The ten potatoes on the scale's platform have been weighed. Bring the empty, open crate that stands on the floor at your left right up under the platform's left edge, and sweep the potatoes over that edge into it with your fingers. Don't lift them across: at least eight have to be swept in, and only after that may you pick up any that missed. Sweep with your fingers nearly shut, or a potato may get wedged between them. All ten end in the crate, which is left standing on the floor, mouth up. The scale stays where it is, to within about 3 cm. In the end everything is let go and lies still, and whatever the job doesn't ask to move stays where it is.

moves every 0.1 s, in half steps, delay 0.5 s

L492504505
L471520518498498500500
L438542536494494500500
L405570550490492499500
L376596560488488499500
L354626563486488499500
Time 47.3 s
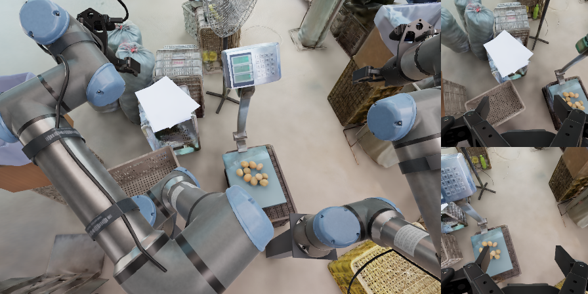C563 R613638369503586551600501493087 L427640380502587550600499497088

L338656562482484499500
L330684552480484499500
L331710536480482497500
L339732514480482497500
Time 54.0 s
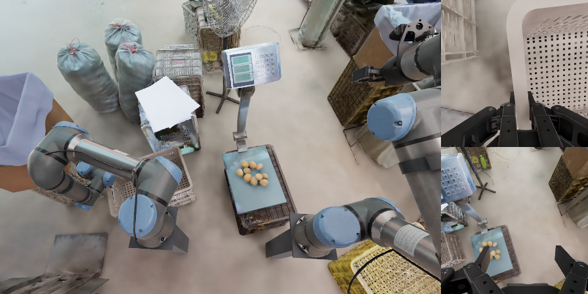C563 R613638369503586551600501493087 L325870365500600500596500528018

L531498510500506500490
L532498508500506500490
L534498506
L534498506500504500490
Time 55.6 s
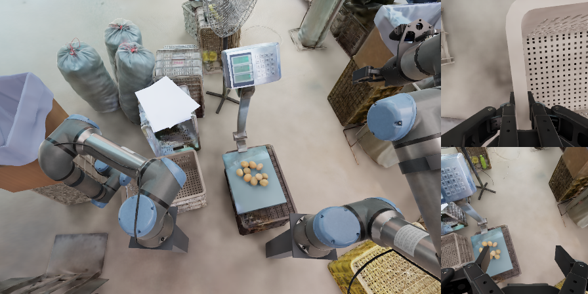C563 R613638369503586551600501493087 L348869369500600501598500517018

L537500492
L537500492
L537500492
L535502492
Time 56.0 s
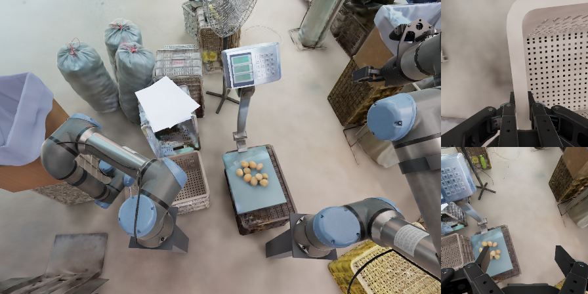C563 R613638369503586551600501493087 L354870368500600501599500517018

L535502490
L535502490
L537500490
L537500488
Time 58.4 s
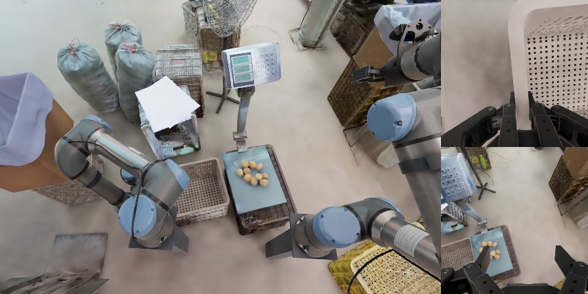C563 R613638369503586551600501493087 L385870357500600500599500517017

L514500493
L514502493500498500490
L514500493
L512500495
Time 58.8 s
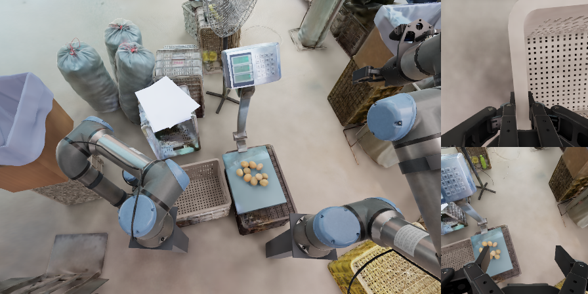C563 R613638369503586551600501493087 L388870355500600500598500517017

L510500495
L510502495
L510500495
L508500497
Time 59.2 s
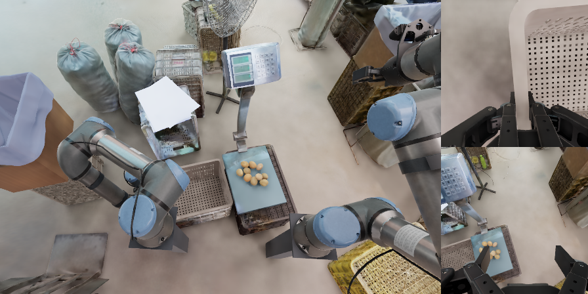C563 R613638369503586551600501493087 L390870354499600500598501518017

L508500497
L508500497500498498490
L510500497
L510500497
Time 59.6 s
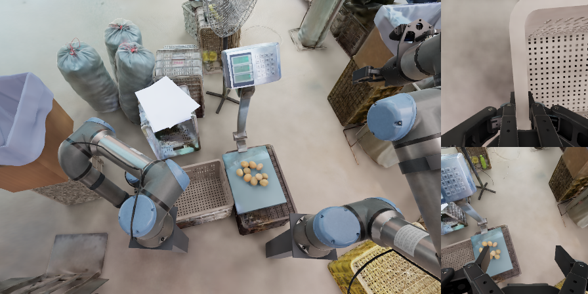C563 R613638369503586551600501493087 L391870354499600500598501519017

L508500497
L508500497
L508500497
L508502497
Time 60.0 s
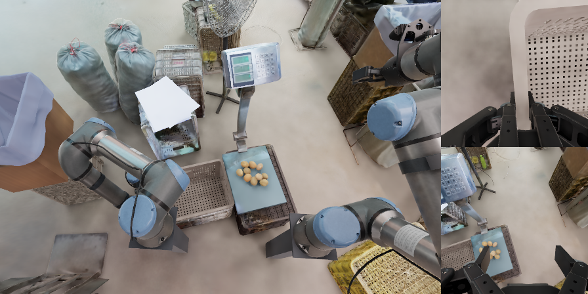C563 R613638369503586551600501493087 L392869353500600500598500519017

L510502495
L508500497
L506500498
hold
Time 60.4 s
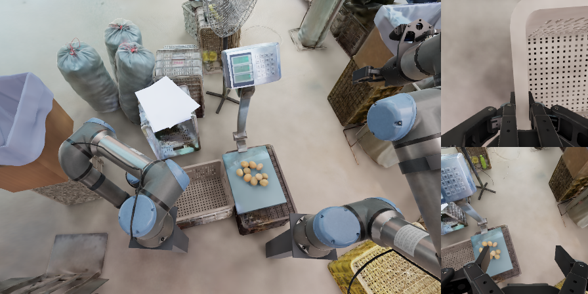C563 R613638369503586551600501493087 L393869353500600500598500520017

hold
hold
L500498500500500500540
L500498500500500500540
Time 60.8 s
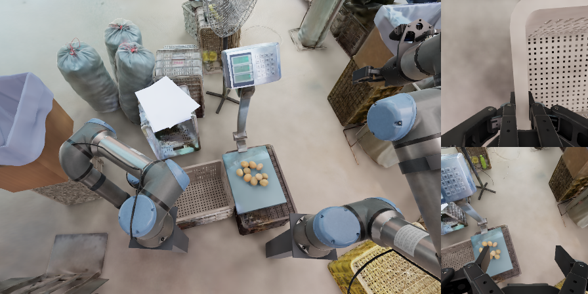C563 R613638369503586551600501493087 L394870352500600500598500520017

L500486500500500500540
L498476500500500500540
L496466502500500500540
L496466504500500502533
L496478504500500502520
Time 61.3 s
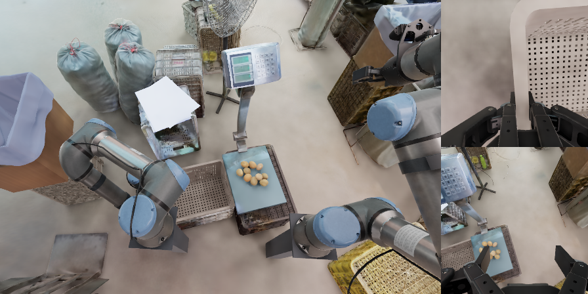C563 R613638369503586551600501493087 L394870352500600500598500520022

L496490502500500502507
L494498502
L496498502
L496498502
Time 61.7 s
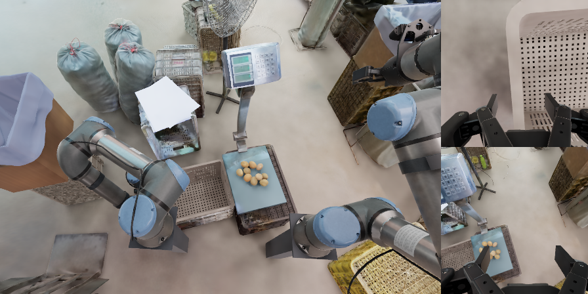C563 R613638369503586551600501493087 L394866352501600500598499520074

L496498502
L496498502
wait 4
L498494502502500498500
L493472512502500496500
L491442523502500492500
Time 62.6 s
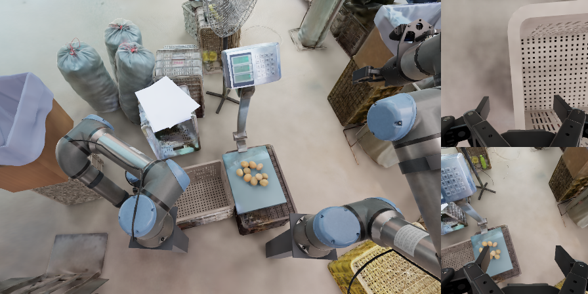C563 R613638369503586551600501493087 L394863352500600500598500520088

L490410533503500490500
L496384538503500486500
L506360538503500484500
L518344535503500482500
L532338528505498482500
L547338519505498482500
L560344508503498482500
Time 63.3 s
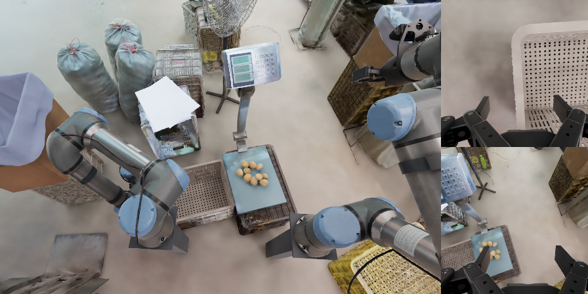C563 R613638369503586551600501493087 L392852356505600501598495520088

L566358500503498484500
L569378492503498486500
L565400488503498488500
L553426489501500490500
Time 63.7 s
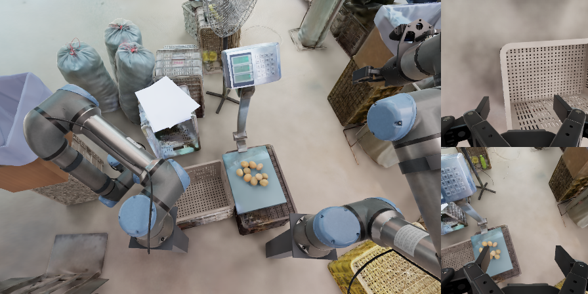C563 R613638369503586551600501493087 L396824362516599504597484520088

L535456492500500492500
L516482497
L506496498
hold
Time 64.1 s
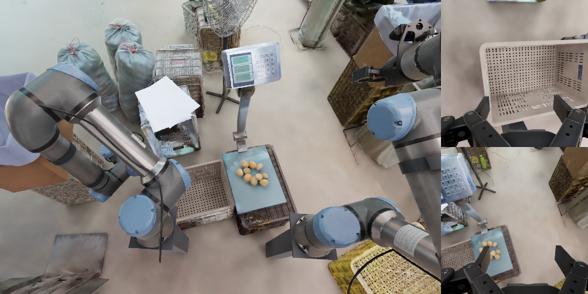C563 R613638369503586551600501493087 L407798362525597506594474521088

hold
hold
R498504504
R489514519498504504500
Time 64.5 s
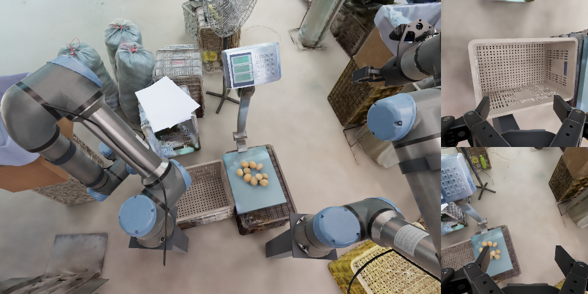C563 R613638369503586551600501493087 L413791361529595507593470521088

R476532539496508508500
R460552560493512512500
R447572575493516514500
R435592586491520515500
R424612591487524517500
R414632593485526519500
R404652588483530519500
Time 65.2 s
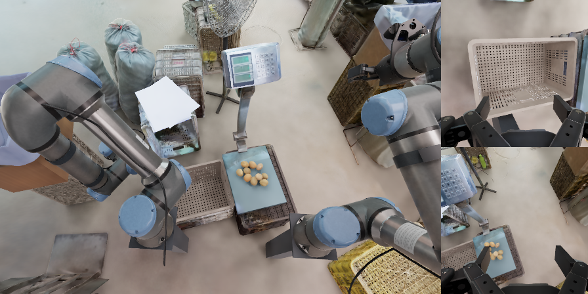C563 R611641374502587549599503489087 L413791361529595507593470521088

R399670578483532519500
R396684566481534519500
R395698550481538517500
R398706530479540515500
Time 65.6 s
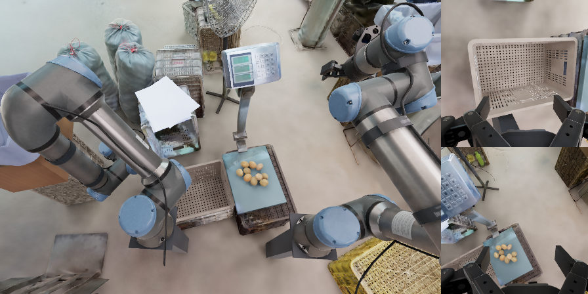C563 R599659389500590544596512476087 L413791361529595507593470521088

R403712508479540513500
R412714491479540513500
R420712471479542511500
R433706454479542509500
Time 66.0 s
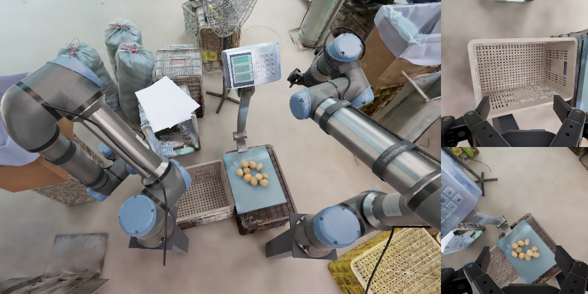C563 R580690403496594534587520455087 L413791361529595507593470521088

R446694439480540505500
R458680429482538503500
R469664424484538501500
R481648421484536501500
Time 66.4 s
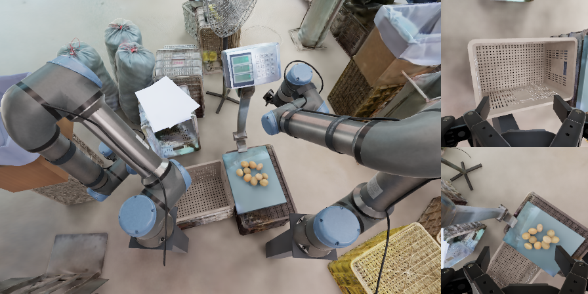C563 R563728405495597522570519431087 L413791361529595507593470521088

R489628421486532499500
R497610424488528497500
R500590432490524497500
R505570444492520498500
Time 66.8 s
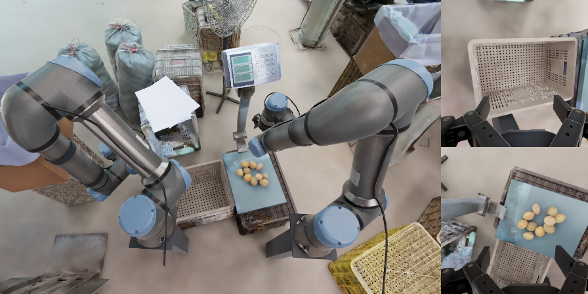C563 R553763394496599512550512414087 L413791361529595507593470521088

R505550458494514498500
R504530474496508498500
R501512488
R500504498
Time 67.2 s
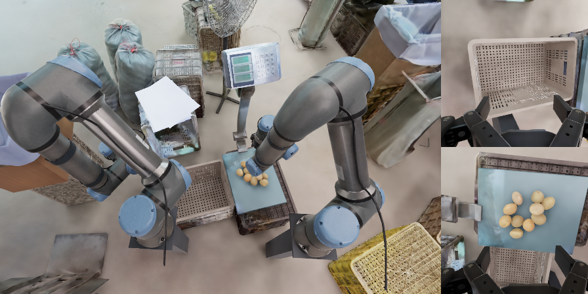C563 R551786380499600504531504405087 L413791361529595507593470521088

hold
hold
hold
hold
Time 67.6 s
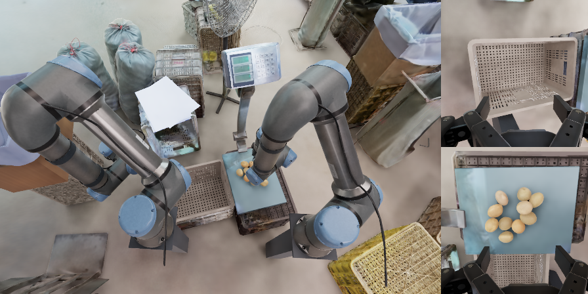C563 R552794373500600500523500403087 L413791361529595507593470521088

R512516505
R543558519498504502500
R586612531498508506500
R627654528498510508500
R644666509500510508500
R633650490500510506500
R591604484500508504500
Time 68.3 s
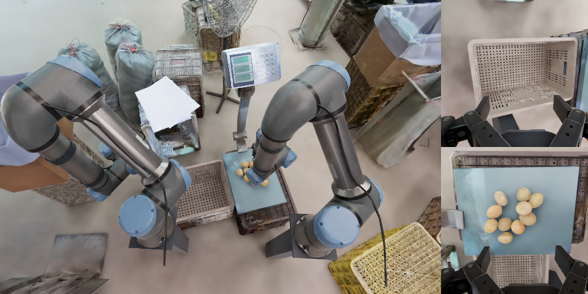C563 R553797374500600500523500403087 L413791361529595507593470521088

R543548489
R510510497
hold
hold
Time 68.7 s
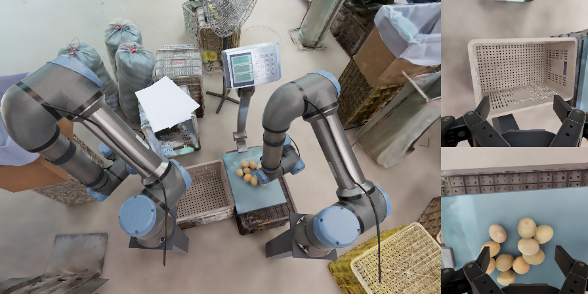C563 R575823378496600499517500401087 L413791361529595507593470521088

hold
hold
R500504502500500500460
R500508500500500500460
